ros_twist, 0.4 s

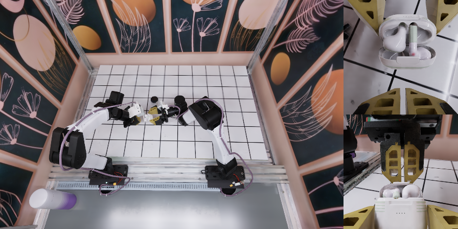R 279 89 102, -28 96 -1, 96 28 -2, 45. L 262 155 95, 16 -58 -80, -96 -30 2, 0. Camera -186 -53 947, 49 2 -87, 1 -100 -2

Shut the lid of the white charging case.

right_twist: {linear: {x: 0.000, y: 0.000, z: 0.000}, angular: {x: 0.00, y: 0.00, z: 0.00}}
right_gripper: {position: 0.031}
left_twist: {linear: {x: 0.001, y: -0.003, z: -0.010}, angular: {x: 0.00, y: 0.00, z: 0.00}}
left_gripper: {position: 0.000}
